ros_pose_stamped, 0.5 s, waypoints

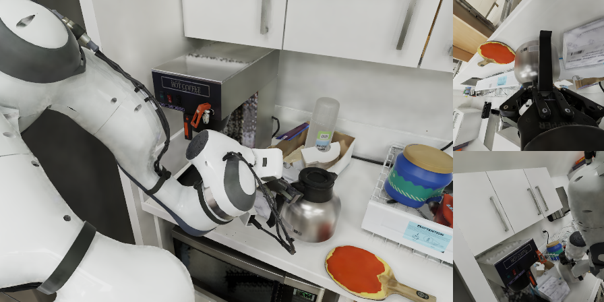R 570 102 170, 71 -29 -64, 37 93 -1, 26. Camera -6 -202 703, 61 58 -54, 69 -72 0
pose: {position: {x: 0.5705, y: 0.1016, z: 0.1702}, orientation: {x: 0.166, y: 0.890, z: -0.084, w: 0.416}}
gripper: {position: 0.0256}

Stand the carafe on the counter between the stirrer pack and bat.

pose: {position: {x: 0.5847, y: 0.1055, z: 0.1432}, orientation: {x: 0.174, y: 0.884, z: -0.083, w: 0.426}}
gripper: {position: 0.0003}
